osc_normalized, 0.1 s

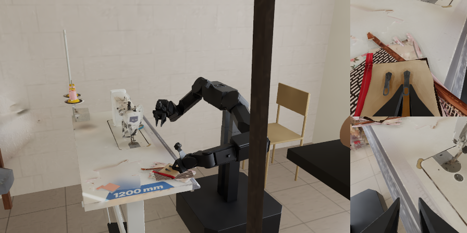R 479 -96 81, 41 71 -58, 86 -50 0, 27. L 553 359 28, 41 -71 -57, -87 -50 0, 8. Base. Camera 1056 1639 805, -35 -87 -34, -93 37 0

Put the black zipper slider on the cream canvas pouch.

[0.000, 0.000, 0.000, -0.001, -0.005, -0.001, 0.46, -0.001, 0.003, 0.000, 0.000, 0.000, 0.000, 0.51, 0.000, 0.000, 0.000]
